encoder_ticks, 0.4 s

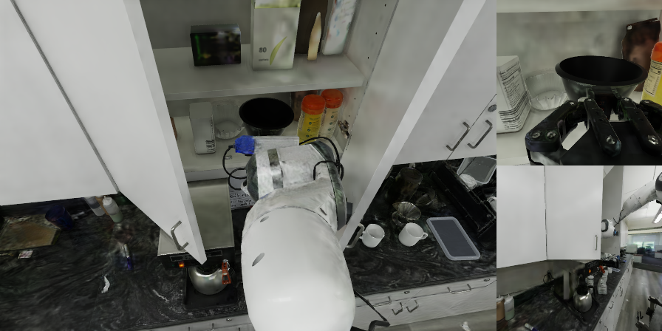R joints -47 21 45 -103 153 158 10, 795 -57 645, 99 13 -9, 13 -99 -3, 27. Camera 153 -60 1166, 70 6 -72, 9 -100 0
1514,2284,2563,873,3786,3847,2159,27

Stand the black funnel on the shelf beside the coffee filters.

1628,2411,2489,1023,3781,3893,2097,0
